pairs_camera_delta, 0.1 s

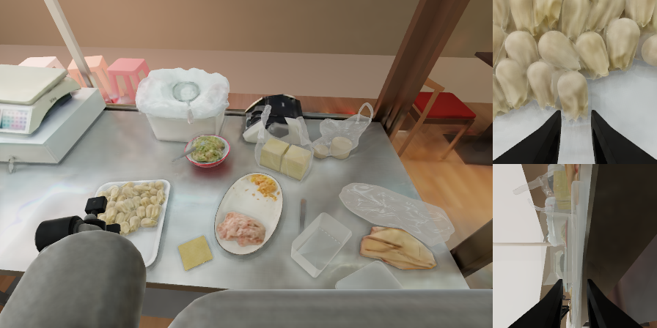R 348 362 591, -41 -64 65, 0 71 71, 20. L -374 218 677, -11 35 93, 97 -16 17, 25. Base. Camera 681, 0 -71 -71

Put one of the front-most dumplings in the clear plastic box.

R: position x=+0 y=+0 z=+0 rotation rx=+0.1 ry=+0.0 rz=+0.0 grip=+1 | L: position x=+2 y=+2 z=+7 rotation rx=-0.1 ry=+0.2 rz=+0.0 grip=+1 | base forward=+0 left=+0 turn_left=+0.0
